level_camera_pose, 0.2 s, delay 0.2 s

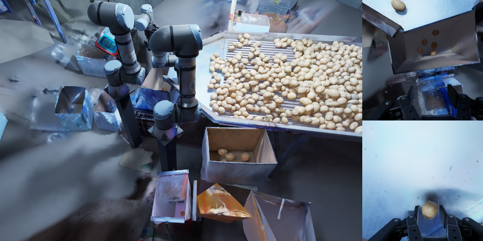R -14 1206 1268, 0 100 0, 8 0 -100, 43. L -233 1093 1518, 0 100 0, -40 0 -92, 67. Camera 1203, 0 80 59, 100 0 0
R496802567500600500508500400043 L442773630500600500460500408067

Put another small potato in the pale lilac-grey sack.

R497803567500600500508500400004 L442773630500600500460500408066
